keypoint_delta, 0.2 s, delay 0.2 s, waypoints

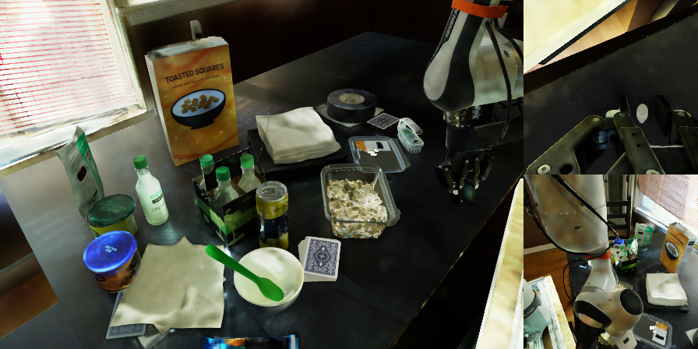R 416 518 572, 10 95 -30, -95 0 -31, 30. Camera 533, -3 60 80, 100 5 0

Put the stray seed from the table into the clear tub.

R499502500492502504501502507
